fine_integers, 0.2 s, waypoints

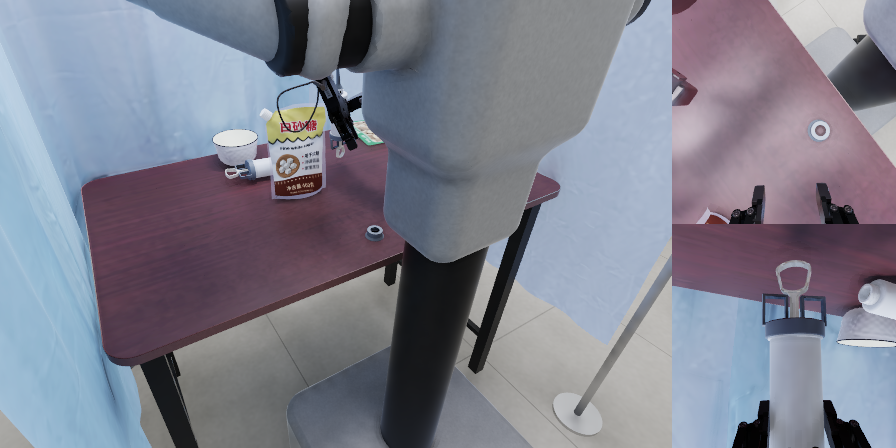R 449 -74 161, 86 24 -45, -31 95 -10, 43. L 242 24 180, -30 -35 -89, -83 56 6, 43. Camera -365 418 483, 71 -42 -57, -51 -86 1
44902,-7418,16118,-3825,20024,973,4300,24150,2397,18014,12771,-23703,2333,4315

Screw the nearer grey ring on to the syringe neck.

44905,-7349,16036,-3839,20016,961,2960,22594,2627,16534,12748,-23848,2199,4392
